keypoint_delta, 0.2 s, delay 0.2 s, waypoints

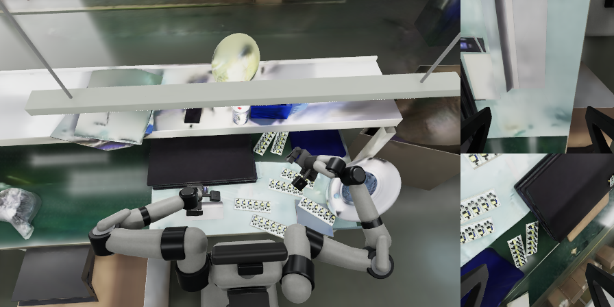R 252 965 501, -43 82 37, -73 -56 39, 89. L -155 1150 402, 0 100 -1, 5 -1 -100, 89. Camera 1323, 0 87 50, 100 0 0

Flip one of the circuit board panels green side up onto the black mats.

R495528543444492472496476516 L498498502
